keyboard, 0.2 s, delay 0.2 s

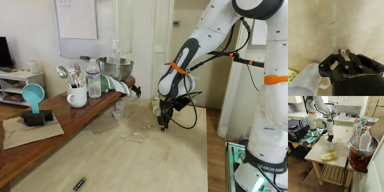R 131 499 811, 0 100 -1, -59 -1 -81, 31. Camera 517, 1 37 93, 100 -4 0

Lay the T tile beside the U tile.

> f1 x1
